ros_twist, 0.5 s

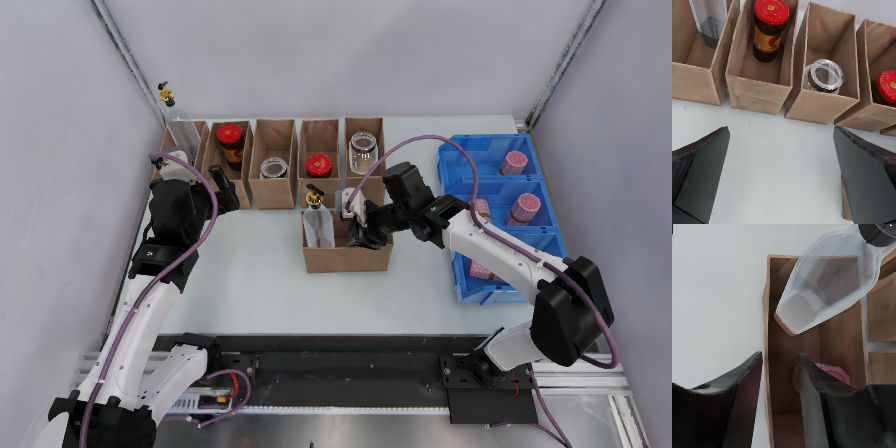R 252 -6 182, 9 82 -56, 99 -1 14, 31. L 321 290 262, 95 7 -31, 13 -97 20, 88. Camera -170 7 951, 51 2 -86, 1 -100 -2

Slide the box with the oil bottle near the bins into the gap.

right_twist: {linear: {x: 0.000, y: 0.001, z: 0.000}, angular: {x: 0.00, y: 0.01, z: -0.01}}
right_gripper: {position: 0.030}
left_twist: {linear: {x: 0.000, y: 0.000, z: 0.000}, angular: {x: 0.00, y: 0.00, z: 0.00}}
left_gripper: {position: 0.088}
